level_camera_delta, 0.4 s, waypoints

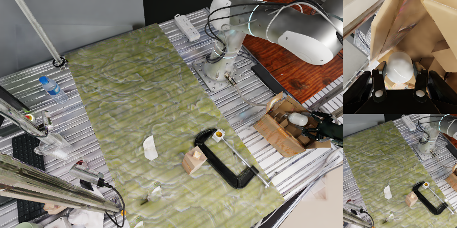R 584 755 367, -42 63 65, -35 55 -76, 48. Camera 894, 3 89 46, 100 -4 0

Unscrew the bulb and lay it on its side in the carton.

R500503500500500500515
